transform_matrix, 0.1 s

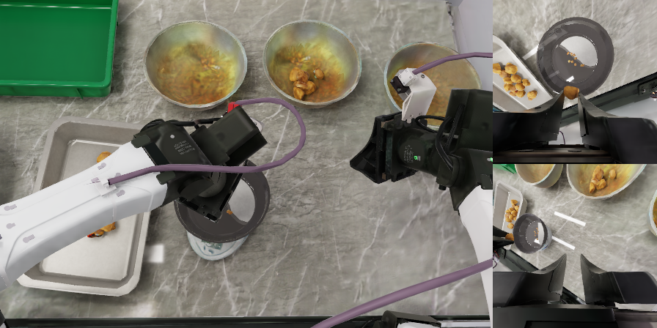R 293 -259 161, 54 48 -69, 38 -87 -31, 29. L 223 -7 125, 23 -18 -96, -50 -86 4, 27. Camera 3 -10 848, 37 -8 -93, -2 -100 8
right matrix: 0.749 0.381 0.542 0.293 0.095 -0.871 0.481 -0.259 0.656 -0.309 -0.688 0.161; gripper: 0.029
left matrix: 0.835 -0.501 0.228 0.223 -0.470 -0.864 -0.179 -0.007 0.287 0.042 -0.957 0.125; gripper: 0.027

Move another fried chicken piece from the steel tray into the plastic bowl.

right matrix: 0.749 0.381 0.542 0.293 0.095 -0.871 0.482 -0.259 0.656 -0.309 -0.689 0.161; gripper: 0.030
left matrix: 0.798 -0.560 0.223 0.230 -0.521 -0.827 -0.213 -0.028 0.304 0.054 -0.951 0.076; gripper: 0.025
